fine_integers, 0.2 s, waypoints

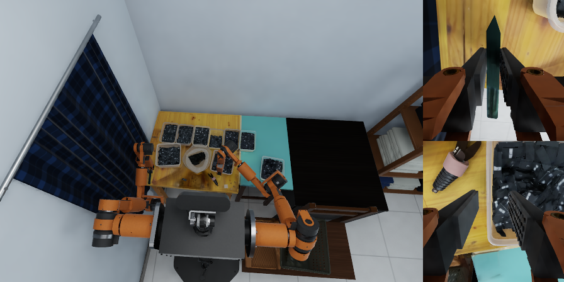R 441 -62 78, 9 -2 -100, 98 -18 9, 31. L 412 409 58, -5 -1 -100, 10 -99 0, 13. Camera -105 -35 1535, 46 3 -89, 6 -100 0
44117,-6165,7808,23584,19629,912,3134,41158,40928,5836,31314,1589,-863,1275

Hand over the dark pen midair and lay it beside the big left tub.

44116,-6173,7800,23586,19626,907,3346,41024,41058,2998,31303,1522,-933,0
